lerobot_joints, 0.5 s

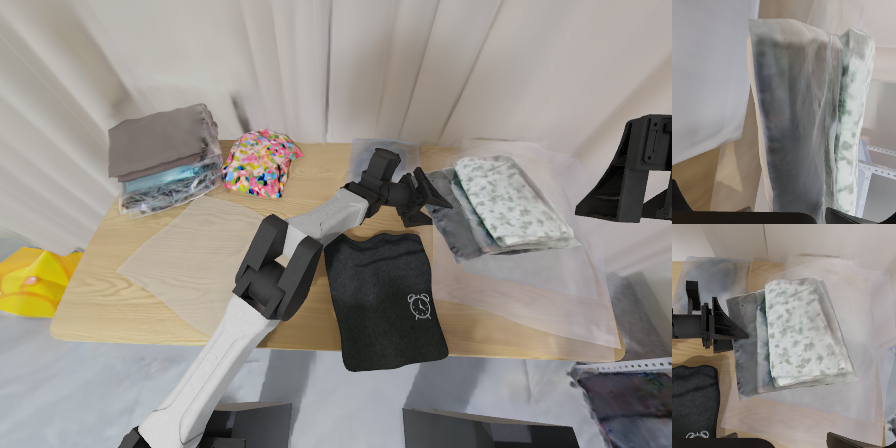R joints 0 78 97 -68 0 0, 303 -291 302, 65 1 -76, 0 -100 0, 73. L joints -32 165 137 -1 45 -72, 477 -188 42, 15 -93 -33, 10 -32 94, 62. Camera 98 46 571, 54 2 -84, 4 -100 0
{"right_j1.pos": -0.3, "right_j2.pos": 78.3, "right_j3.pos": 97.1, "right_j4.pos": -68.5, "right_j5.pos": -0.3, "right_j6.pos": -0.2, "right_grip.pos": 99, "left_j1.pos": -32.2, "left_j2.pos": 164.7, "left_j3.pos": 137.0, "left_j4.pos": -0.7, "left_j5.pos": 44.9, "left_j6.pos": -71.8, "left_grip.pos": 84}

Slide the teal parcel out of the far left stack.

{"right_j1.pos": -0.3, "right_j2.pos": 78.3, "right_j3.pos": 97.1, "right_j4.pos": -68.5, "right_j5.pos": -0.3, "right_j6.pos": -0.2, "right_grip.pos": 99, "left_j1.pos": -32.5, "left_j2.pos": 163.7, "left_j3.pos": 135.5, "left_j4.pos": 1.6, "left_j5.pos": 43.5, "left_j6.pos": -72.2, "left_grip.pos": 84}
